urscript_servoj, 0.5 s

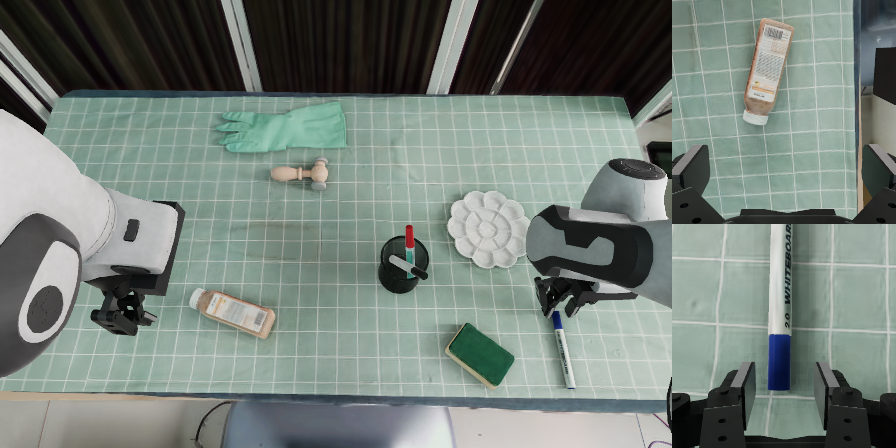R joints -15 23 -1 -129 -11 131 121, 419 -399 39, -37 -4 -93, -11 99 0, 34. L joints -1 -41 1 -153 -1 113 46, 336 247 322, 1 -3 -100, -100 1 -1, 85. Camera 191 -7 873, 41 5 -91, 8 -100 -2
servoj([-0.2681, 0.4050, -0.0154, -2.2570, -0.1876, 2.2944, 2.1179]) # right
rq_move(154) # right
servoj([-0.0117, -0.7070, 0.0163, -2.6642, -0.0201, 1.9736, 0.8035]) # left
rq_move(0) # left

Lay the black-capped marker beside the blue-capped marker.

servoj([-0.1748, 0.3601, 0.0496, -2.2267, -0.1907, 2.1800, 2.1638]) # right
